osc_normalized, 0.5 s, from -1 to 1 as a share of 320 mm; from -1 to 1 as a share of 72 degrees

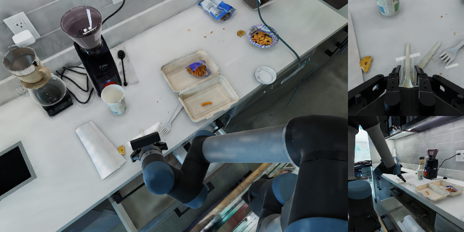R 431 239 35, 59 -19 -79, -31 -95 0, 26. Camera 159 336 841, 34 -29 -90, -64 -77 0

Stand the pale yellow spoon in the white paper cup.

[0.001, -0.001, -0.016, 0.000, 0.000, 0.000, 0.38]
